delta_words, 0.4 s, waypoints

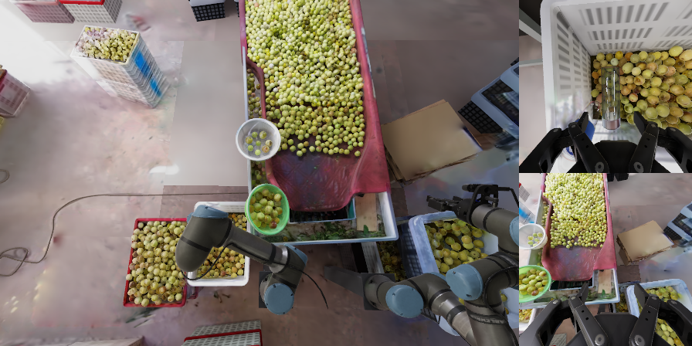R 649 858 160, 2 88 47, 100 -2 -2, 88. L -287 1547 138, 17 98 4, -3 4 -100, 88. Camera 1432, 0 96 28, 100 0 0

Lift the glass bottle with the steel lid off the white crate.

L right 15 down 119 near 3 tipleft 1
